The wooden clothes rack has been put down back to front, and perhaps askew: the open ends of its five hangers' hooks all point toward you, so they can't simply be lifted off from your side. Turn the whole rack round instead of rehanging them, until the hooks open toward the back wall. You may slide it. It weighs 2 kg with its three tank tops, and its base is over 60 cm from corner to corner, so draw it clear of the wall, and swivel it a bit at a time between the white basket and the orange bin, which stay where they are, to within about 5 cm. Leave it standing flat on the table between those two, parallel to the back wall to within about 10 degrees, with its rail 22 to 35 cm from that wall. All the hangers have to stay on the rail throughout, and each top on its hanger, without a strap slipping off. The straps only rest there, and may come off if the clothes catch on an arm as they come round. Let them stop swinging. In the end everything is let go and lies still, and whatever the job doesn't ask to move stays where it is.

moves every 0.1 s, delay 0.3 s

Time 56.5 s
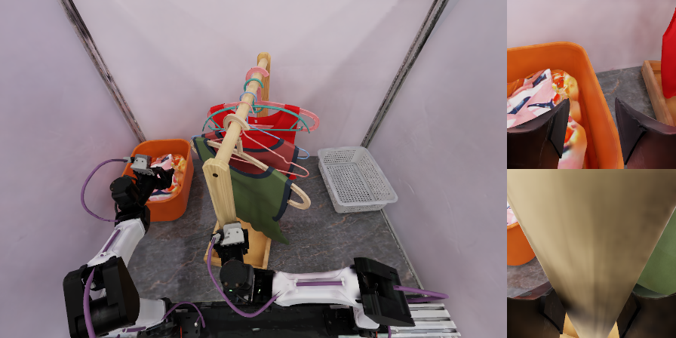C548 R480646326482500598598502518045 L415646384518500598598499482051

R460499459500478497500
R460499459500478497500
R460499458500478497500
R460499460500478497500
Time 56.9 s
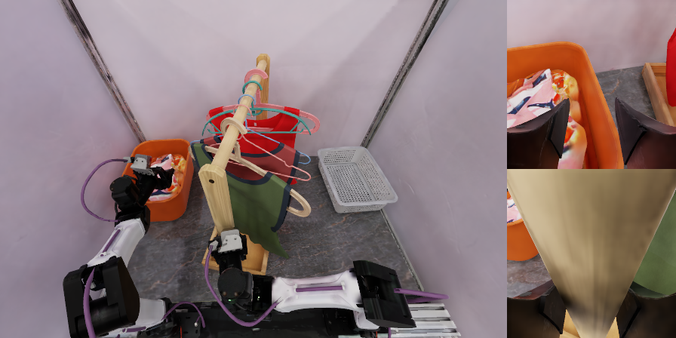C548 R478646322481500598598501519045 L415646384518500598598499482051

R461500463500478497500
R462500465500479497500
R462500466500479497500
R462499466500479497500
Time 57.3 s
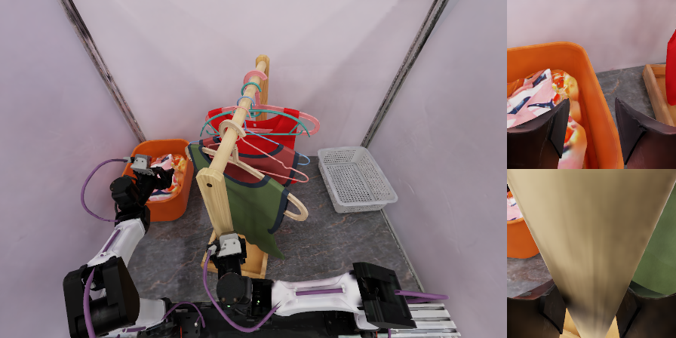C548 R478646320480501598598502520046 L415646384518500598598499482051

R462499467500479497500
R464500469500479497500
R468500474500481497500
R470500477501481497500
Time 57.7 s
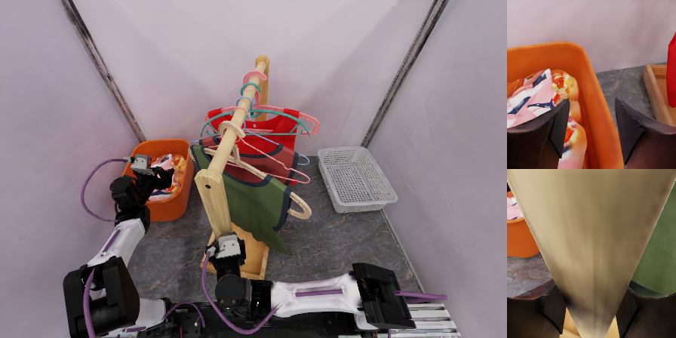C548 R477646318479501598598501521046 L415646384518500598598499482051

R470500478501482497500
R474501483501484498500
R478501489501486498500
R481502492501487498500
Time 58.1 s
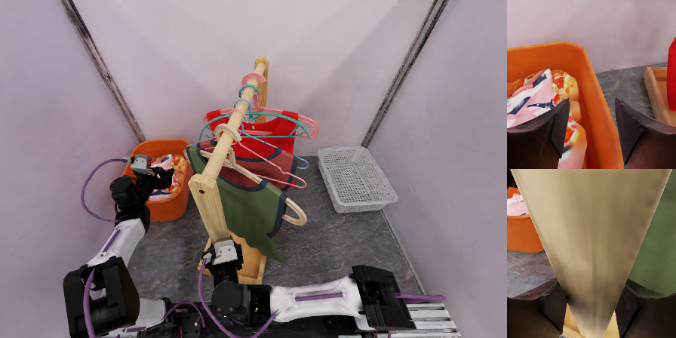C548 R474646314475501597597501525046 L415646384518500598598499482051

R482502493501488498500
R482502493501488498500
R482502493501488498500
R483502494500489498500
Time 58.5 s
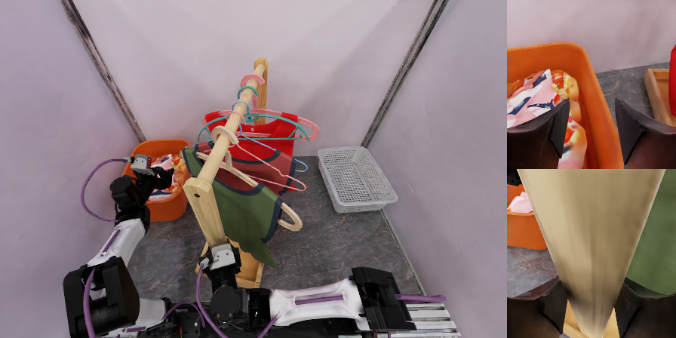C548 R473645313473501596596501527046 L415645384518500598598499482051

R489502497500493498500
R494501500500496499500
R497501501
R499501502
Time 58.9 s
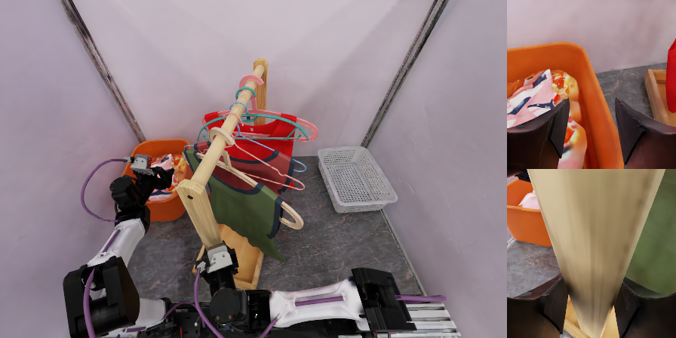C548 R470645311465501594594500535045 L415645384518500598598499482051

R501501503
R502501503
R502501503
R502501503
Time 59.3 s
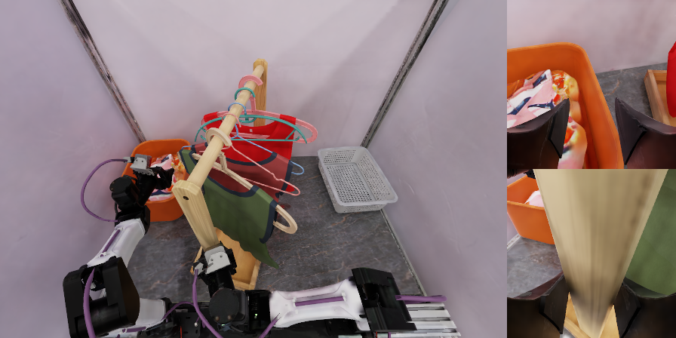C548 R468646310462501592592499538045 L415645384518499598598499482051

R502501503
R502501502
R501501502
R501501502
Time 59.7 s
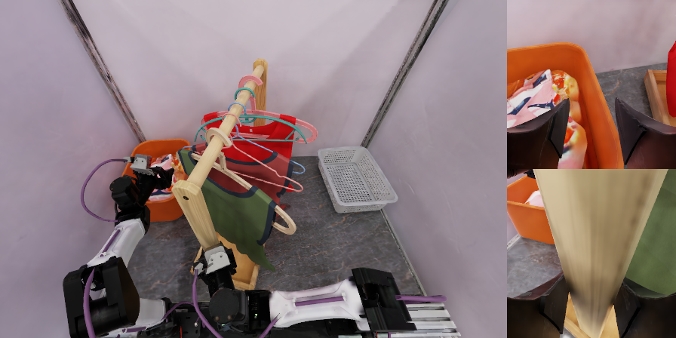C548 R468646310462501592592499538045 L415645384518499598598499482051

R501501502
R501501502
R501501502
R501501502
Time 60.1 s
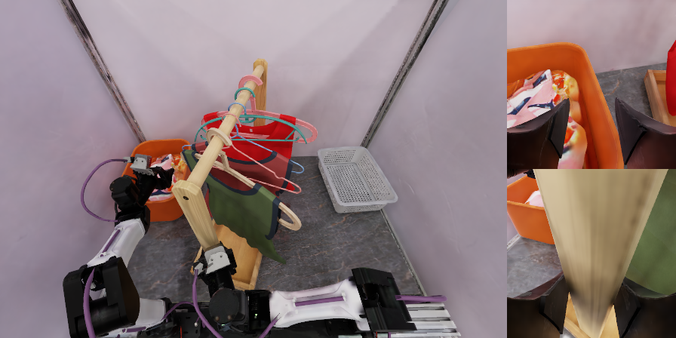C548 R468646310462501592592499538045 L415645384518499598598499482051

R501501502
R501501502
R501501502
R501501502
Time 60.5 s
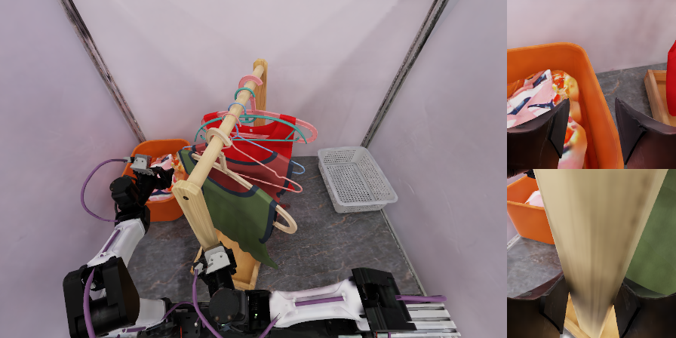C548 R468646310462501592592499538045 L415645384518499598598499482051

hold
hold
hold
hold
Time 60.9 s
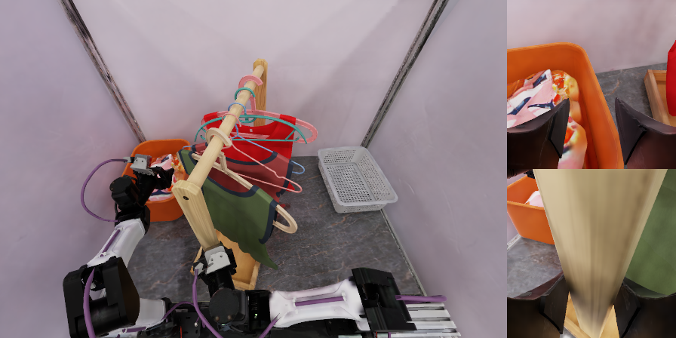C548 R468646310462501592592499538045 L415645384518499598598499482051

hold
hold
hold
hold
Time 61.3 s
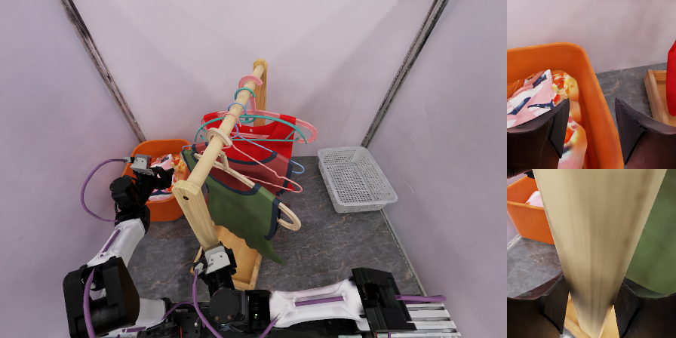C548 R468646310462501592592500538045 L415645384518499598598499482051

hold
hold
hold
hold
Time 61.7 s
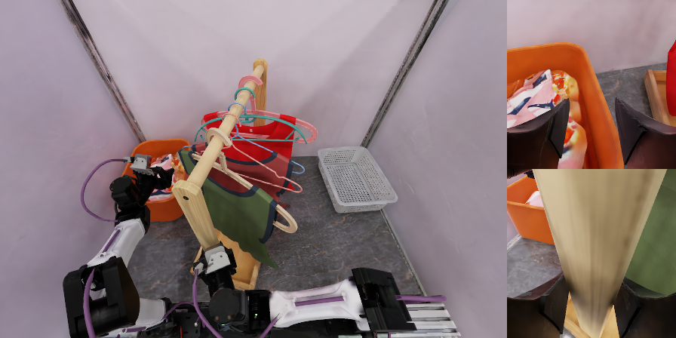C548 R468646310462501592592500538045 L415645384518499598598499482051

hold
hold
hold
hold
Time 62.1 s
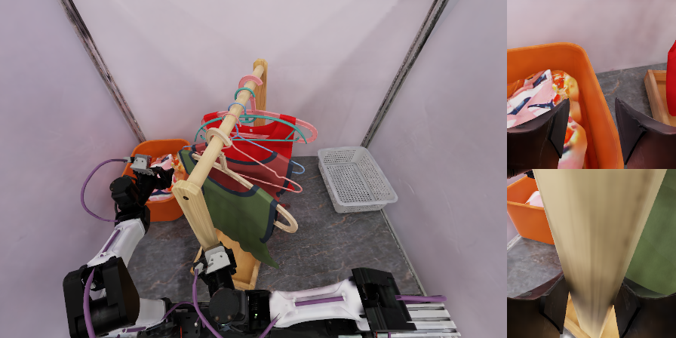C548 R468646310462501592592500538045 L415645384518499598598499482051

hold
hold
hold
hold
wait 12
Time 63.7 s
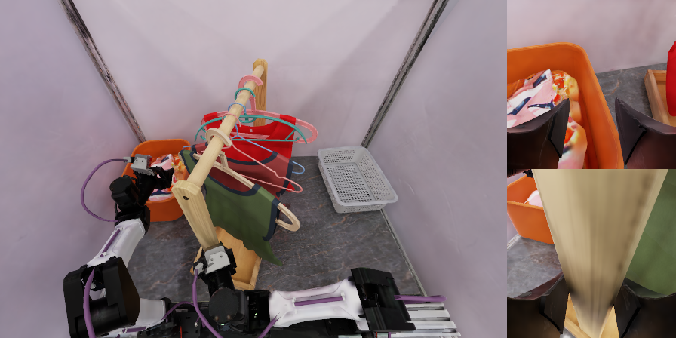C548 R468646310462501592592499538045 L415645384518499598598499482051

hold
hold
hold
hold
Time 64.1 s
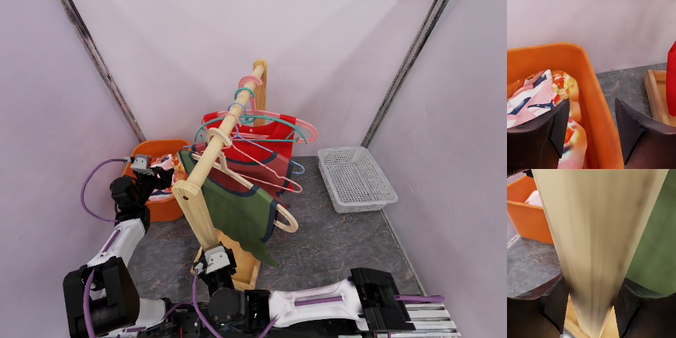C548 R468646310462501592592499538045 L415645384518499598598499482051

hold
hold
hold
hold
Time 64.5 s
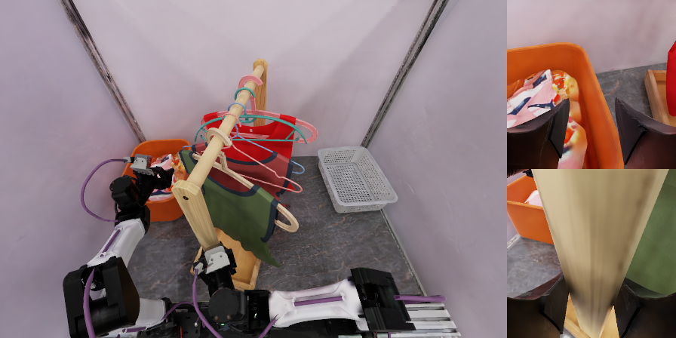C548 R468646310462501592592499538045 L415645384518499598598499482051

hold
hold
R502500503500506500514
R503500506500511500508
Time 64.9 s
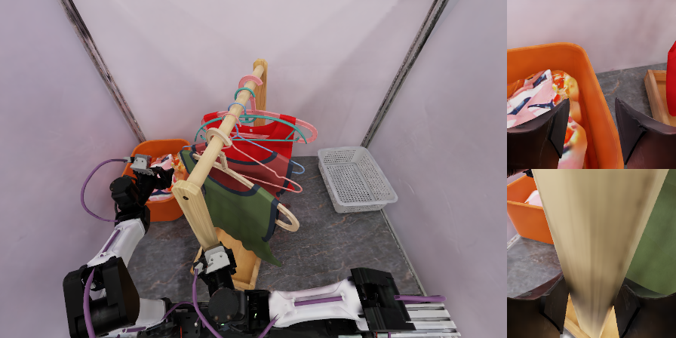C548 R468646310462501592592499538045 L415645384518499598598499482051

R505500509500517500506
R510494512501523502500
R509491509501518502460
R508491506501513503460
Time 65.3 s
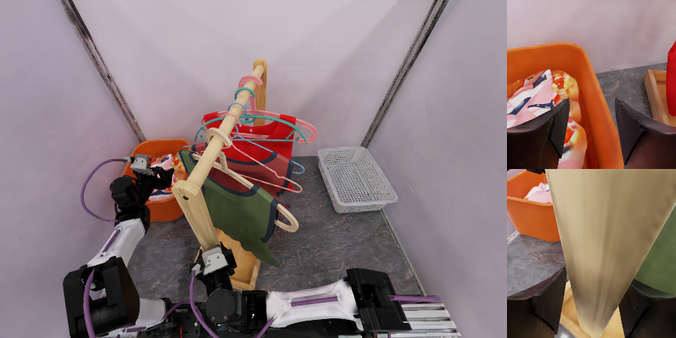C548 R467648311464502593593497536054 L415645384518499598598499482051

R509491504500506503460
R515491504500505501460
R526492504500502500460
R536492505500500500490
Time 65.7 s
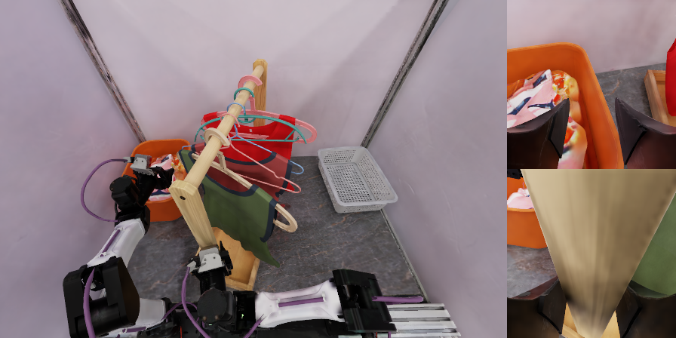C548 R467649312476501597597498524047 L415645384518499598598499482051

R551492506500498499490
R560492508500498497460
R555491509501500497460
R556491511501501498460
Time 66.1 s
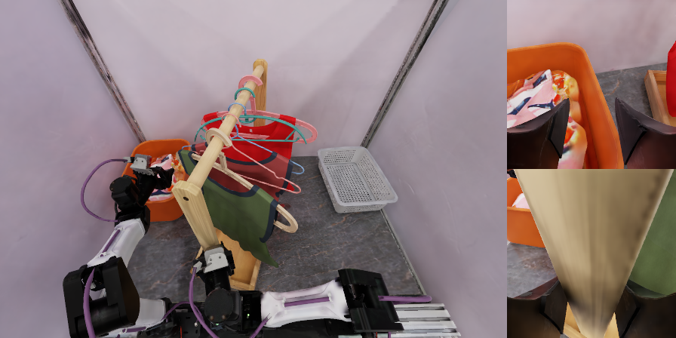C548 R470649312470501595595501530045 L415645384518499598598499482051

R558491513501501498490
R556490513501502498490
R560490514501502498490 L503501502500502500500
R560490514502502498490 L506501503
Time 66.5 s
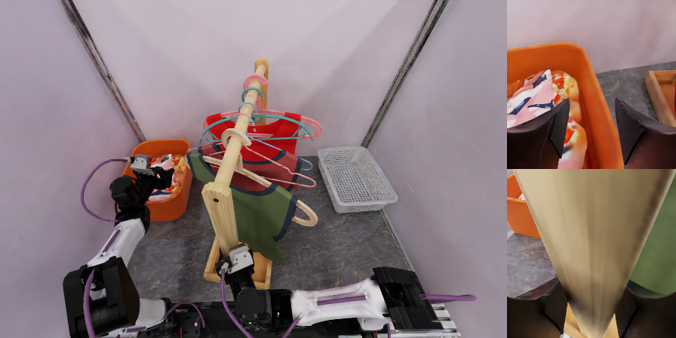C548 R481649311459501591591501541044 L415645384518499598598499482051

R557490514502503498490 L507502504500503500500
R560490514502502498490 L513503508500506500500
R560489514503502499490 L519504512500509500500
R557489514503503499490 L521506514499510499500
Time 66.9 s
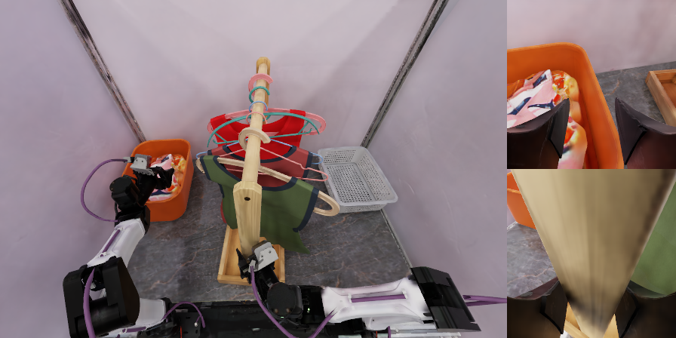C548 R493649311450503587587501550044 L415645384518499598598499482051

R558489514503503499490 L526511517498511499500
R558489514503503499490 L531513518498513499500
R554488514504503500490 L530512517498512499500
R557489513503503500490 L532512517498512499500
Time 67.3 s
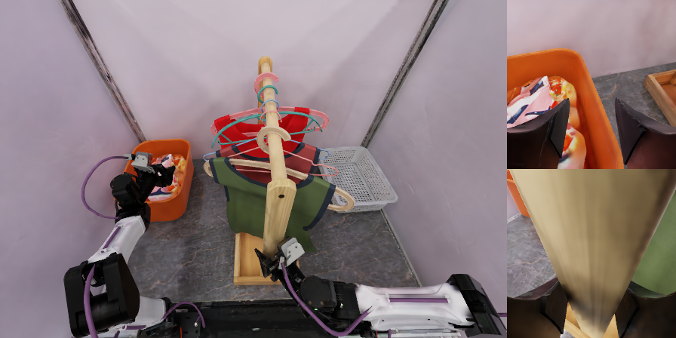C548 R506649311442504581581501558044 L417644387522498597597500478051

R557488513503502500490 L533512518499512499500
R553488513503503500490 L531511517499511499500
R554489513503502500490 L535513520499513498500
R554489513503502501490 L539514522498514498500
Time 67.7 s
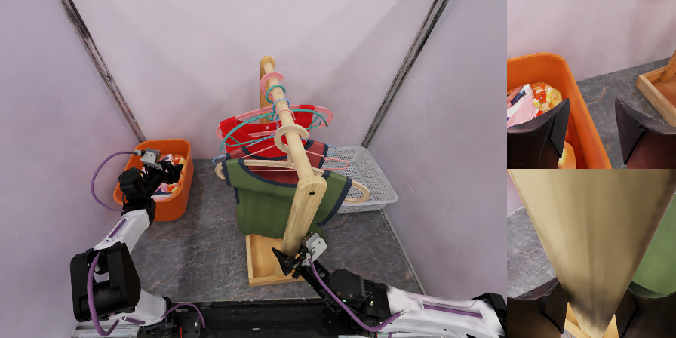C548 R519649312435504576576501565044 L424645391531498595595500469051

R551487513504501502490 L545514525499515498500
R547487510504501502490 L549516526498516498500
R531485506504502502490 L538515517498512498500
R527485505504502502490 L536515516498512497500
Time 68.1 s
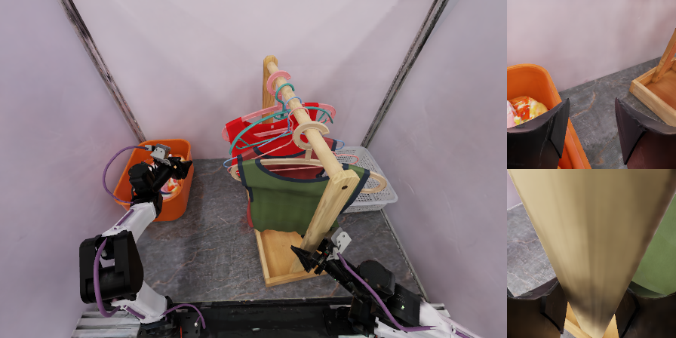C548 R533649314430505571571502570044 L432646398541497591591500459051

R528485506504502502490 L538515517498512497500
R526485507504503503490 L534513516498510497500
R533485507504507503514 L538517516497511498500
R540485509504513502500 L543519515497512498500
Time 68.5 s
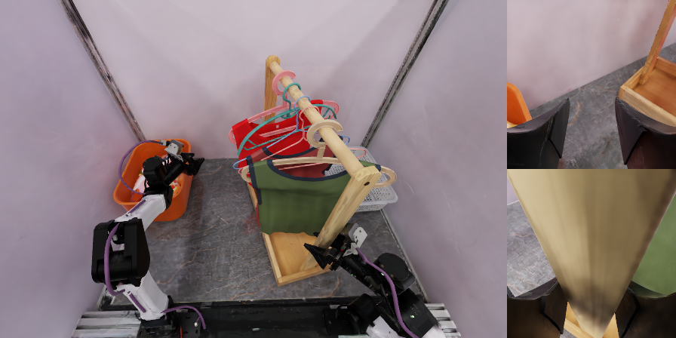C548 R542649316427505568568502573045 L443648404551496586586500449051

R539485509504514502500 L536515514498511498500
R540484508505516501489 L540518515497511498500
R538484506506517499487 L542521514496512498500
R534485507506517498489 L538518512497510498500
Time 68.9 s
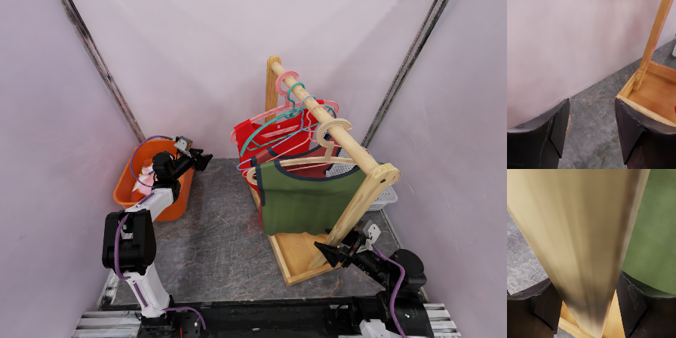C548 R552649318430505572572504570056 L452649410559495581581500441051

R541485509506521497500 L543520511497511498500
R543486510505522497500 L546523510496512498500
R541487509505522497500 L539519509497510498500
R544487510505522497507 L542520508497511498500
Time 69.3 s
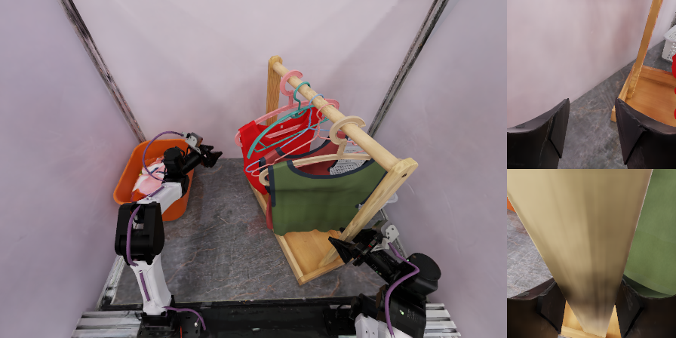C548 R562648320439503579580505560048 L461651415565493575576501435051

R545488511504520497500 L545522506496511498500
R542489511504518497500 L539519506497509498500
R538490510503516496500 L544521504496510498500
R532491509504513495500 L547523502496510498500
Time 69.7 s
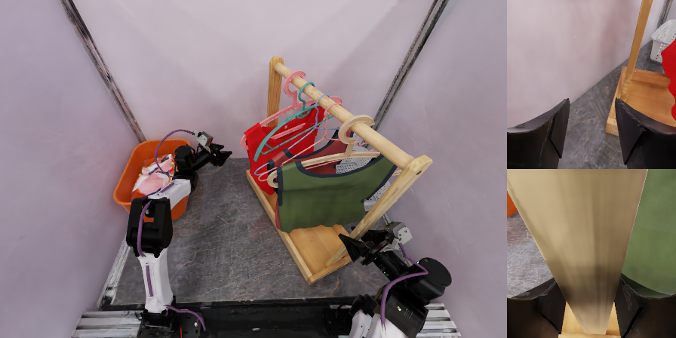C548 R571648321452502588588505548048 L471653418572492569570501428051

R528492508504513495500 L539520503497509498500
R524492506504513495505 L541522501496509499500
R519493505503512495500 L540523499496509499500
R516493504503512496500 L538521500497508499500
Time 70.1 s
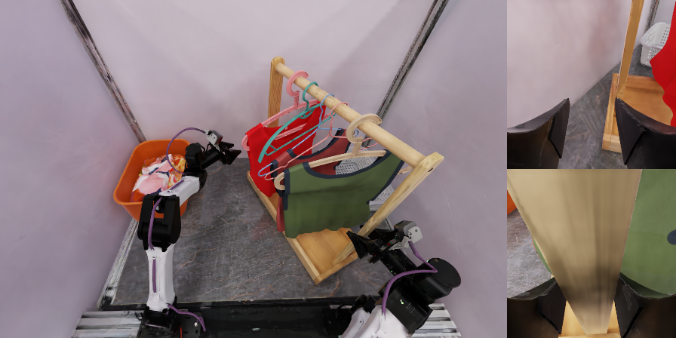C548 R577647322457502590590506543048 L482654421577490563564501423051

R515493504503512496500 L536522499496507499500
R514493503503512496500 L532523498495507499500
R513493503503512496500 L527522498495506499500
R512493502503511496500 L523520498496505500500
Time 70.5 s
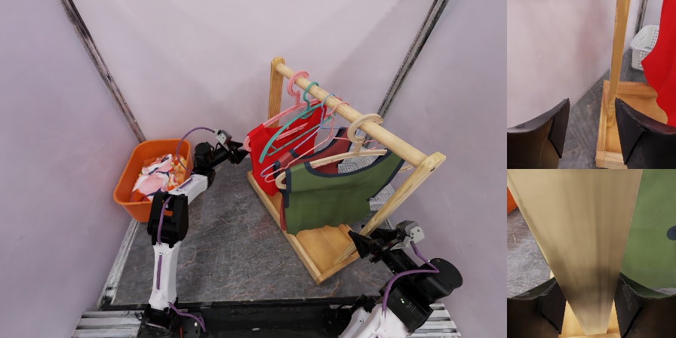C548 R577647322457501590590505543048 L492655422580488558559502419051

R512493502503511496500 L520521498495505500500
R512493502503510497500 L518520497495504500500
R512493503502510497500 L518521497495504500500
R512493503502510497500 L519522497495504500500
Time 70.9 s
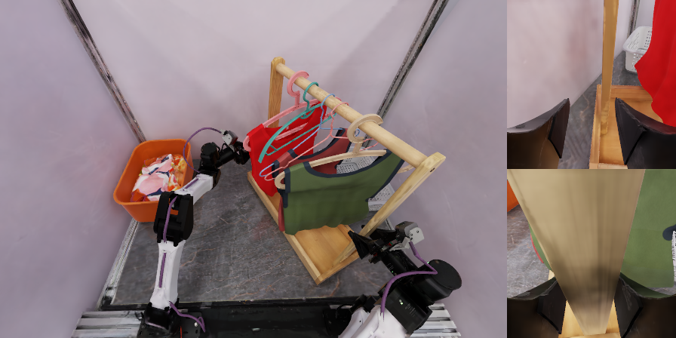C548 R577647322459501591591504541047 L497656422582487555556502417051

R512493503502510497500 L520522497495505500500
R512494503502510497500 L518522497495504500500
R512494503502509497500 L515522497495504500500
R512494503502509498500 L513520497495503500500
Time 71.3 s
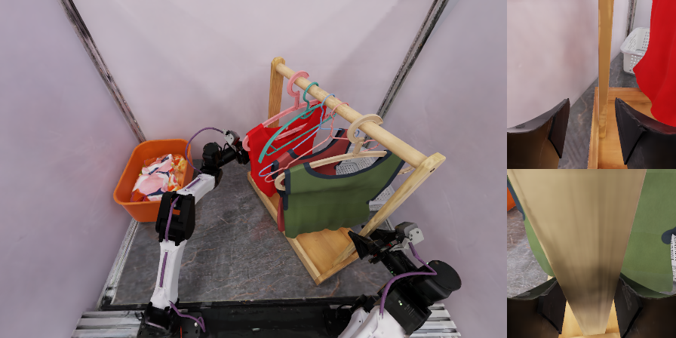C548 R577647322459501591591504541047 L500656422583486553554503416051

R512494504502508498500 L511519498495503500500
R511494504502508498500 L511519497495503500500
R511494504502507498500 L511519497495503500500
R510495503502506498500 L510519497495502500500
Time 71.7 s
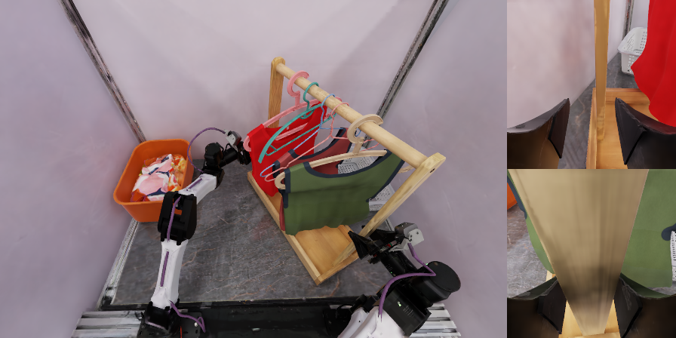C548 R577647322461501592592503539047 L501657422584486552553503415051

R508495503501505498500 L507514498496502500500
R505496502501503498500 L503506499
R502497501
R499498500 L498498501
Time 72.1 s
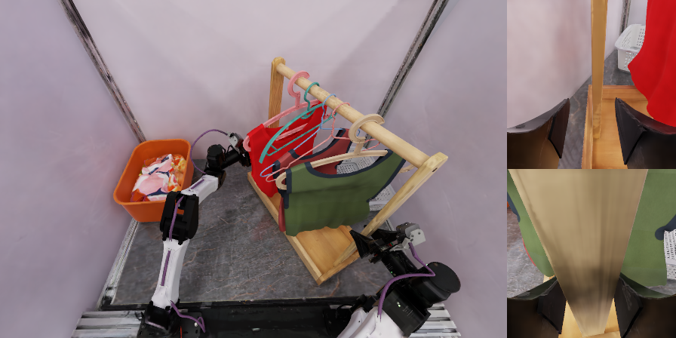C548 R579646322465501594594503535047 L504661422585487551552500414051

R498498500 L497498501
R498498500 L498498501
R498498500 L499498500
R498498500 L500498500
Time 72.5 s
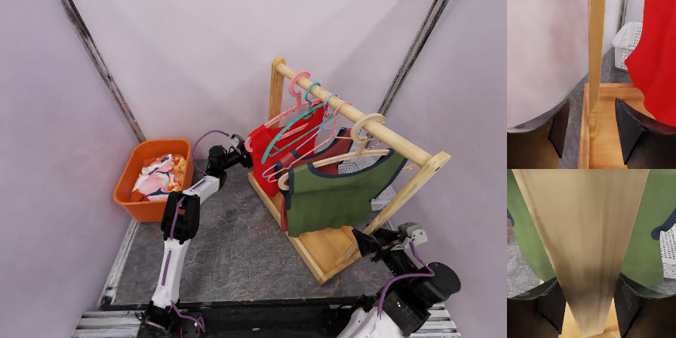C548 R580646323468501595595502532047 L505662421586488550551498414051

R497498499 L500498500
R497498499 L500498500
R497498499
R497498499
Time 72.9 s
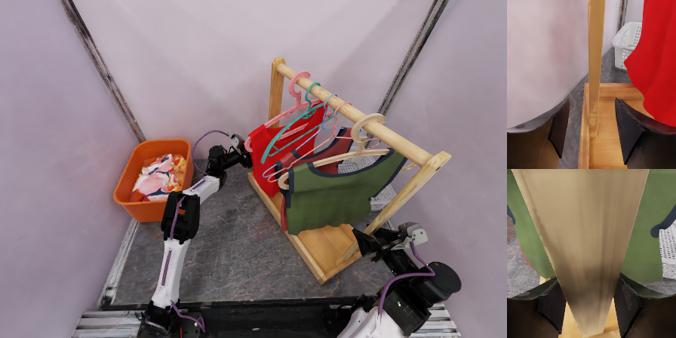C548 R581646323468501595595502532047 L505662421586488550551498414051

R497498499
R497498499
R497498499
R497498499
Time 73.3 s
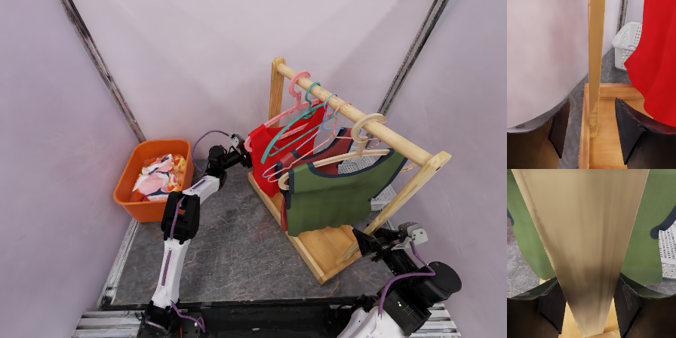C548 R581646323468501595595502532047 L505662421586488550551499414051

R497498499
R497498499
R497498499
R497498499
R497498499
R497498499
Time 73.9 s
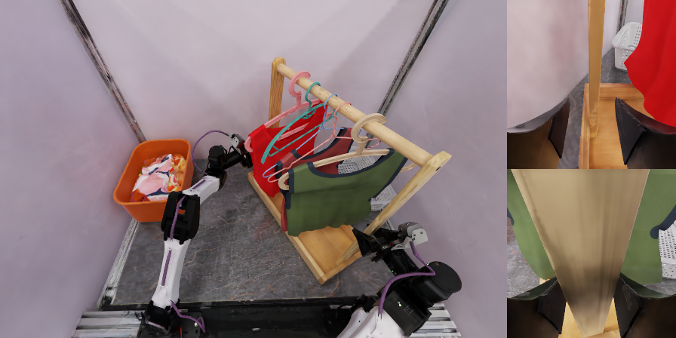C548 R581646323468501595595502532047 L505662421586488550551499414051

R498498499
R498498499
R498498499 L510499505500497501500
R497498499 L520499510500493501500
R498498499 L528500515500492501500
R498498500 L533509516499492501500
R498498500 L529522516497493502500
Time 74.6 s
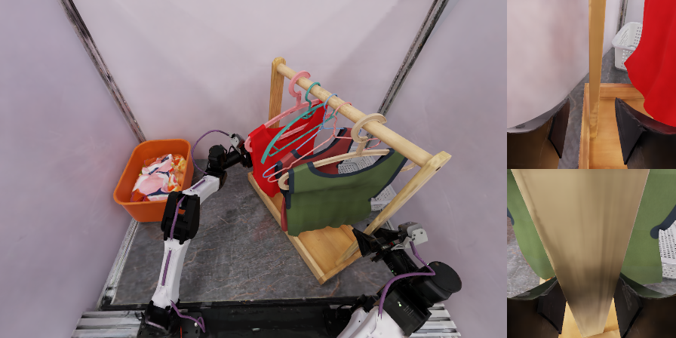C548 R581646323468501595595502532047 L505660422585488551551499414051

R498498500 L517530516495493503500
L509528516495493503500
L505521516496494502500
L505515514498495502500
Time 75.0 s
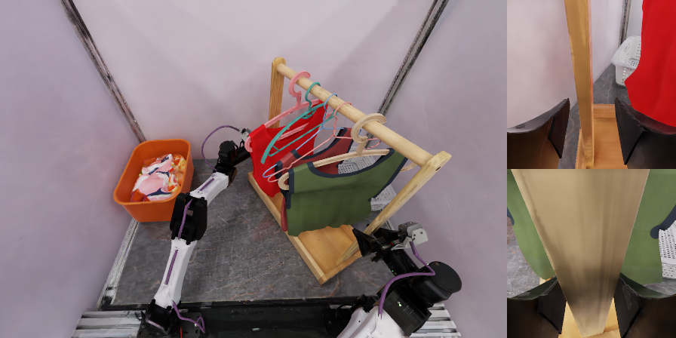C548 R581646323468501595595502532047 L517656424584485553553501415051

L507515512499496502500
L507518510498497502500
L509520508498498502493
L510520508497498502493
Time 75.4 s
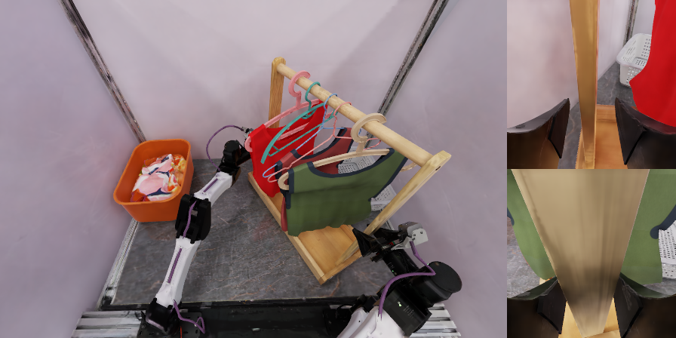C548 R581645323468501595595502532047 L519657427582486556556499417051

L508519507498498502489
L505518506498498502486
L502518505498498502486
L501517505498498502486
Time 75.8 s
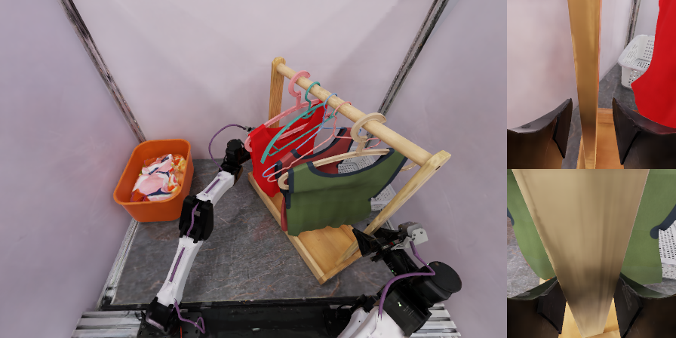C548 R581645323468501595595502532047 L521657429582486556557499418044

L501516505499498502486
L500516504499498502486
L501516503499498502487
L501515501498499502489
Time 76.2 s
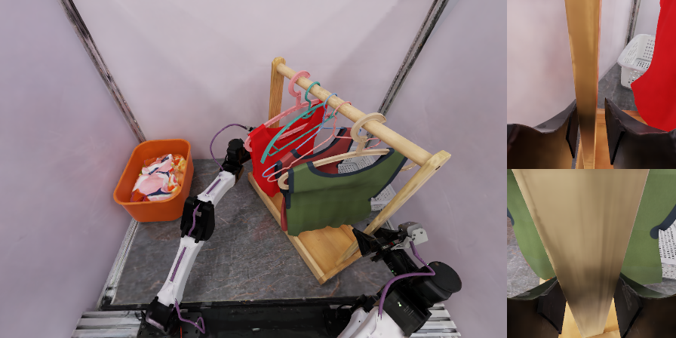C548 R581645323468501595595502532047 L522658429581487557557499418025

L501515501498499501493
L501515501498499501493
L501515501498499501493
L501514501
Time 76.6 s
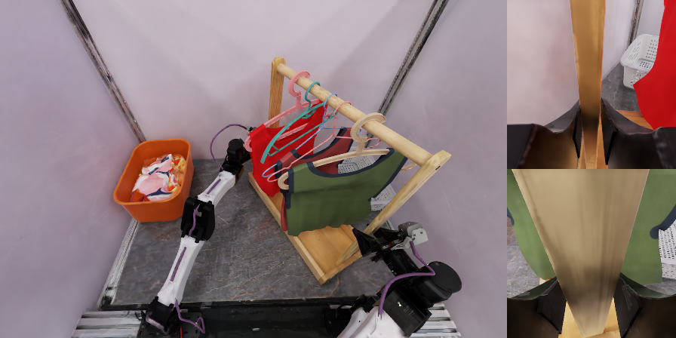C548 R581645323468501595595502532047 L522658430581487557558499418019

L501514501
L501514501497499502490
L501514501497499502490
L501514501497499502490
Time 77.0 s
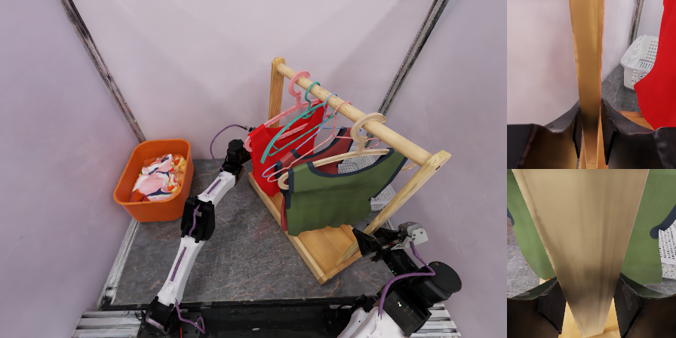C548 R581645323468501595595502532047 L521658430581486557558500418019

L501514501497499502490
L501514501497499502490
L501514501497499502490
L501514501497499502490
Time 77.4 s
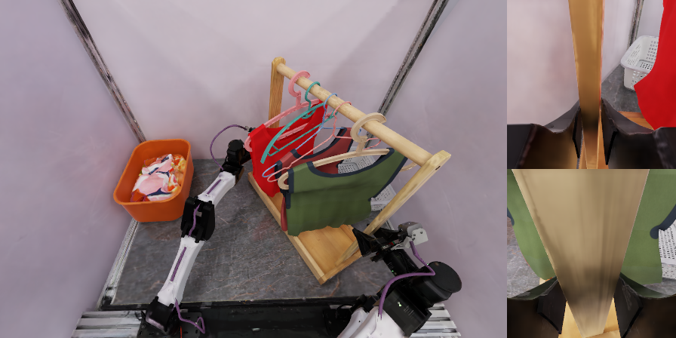C548 R581645323468501595595502532047 L521658430581485557558500418019

L501514501497499502490
R500500500500500500490 L501507501496499502490
L501501501496499502490
R500500501500498500490 L496502500496502503490
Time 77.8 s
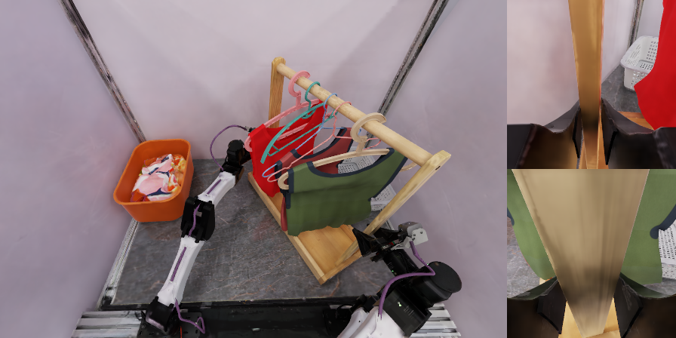C548 R581645323468501595595502532047 L521658430581485557558500418019

R499500502 L491502498496506503490
R498500503500496500490 L486502496497506503490
R497501503500495500490 L481501493497507502490
R497501503500494500490 L480502491497506502490
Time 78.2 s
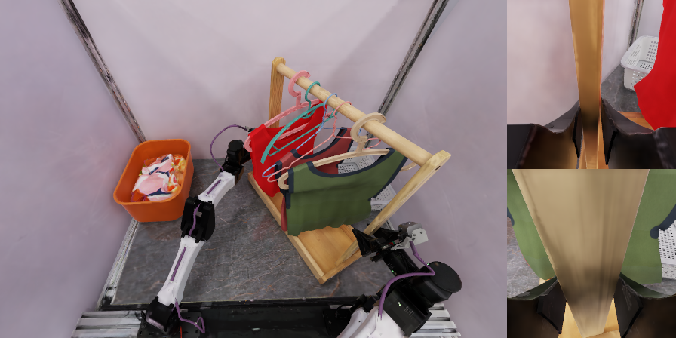C548 R581645323468501595595502532047 L521658430581485557558500418019

R496502503500494500490 L478502490496505503490
R496502503500493500490 L478502489496503503490
R495503503500493500490 L477501489497502503490
R495503504500493500490 L475501489497501503490
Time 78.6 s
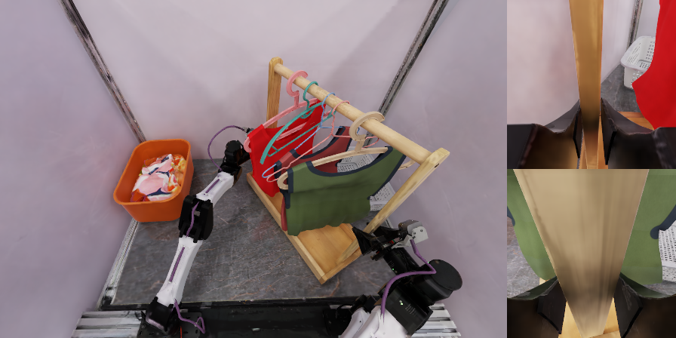C548 R580645324466500594594502534047 L519658429581485557558500418019

R494504504500493500490 L475501489497501503490
R494505504500493500490 L473501488497500503490
R494505504499492500490 L471501487497499503490
R493506505499492500490 L467500485497498504490
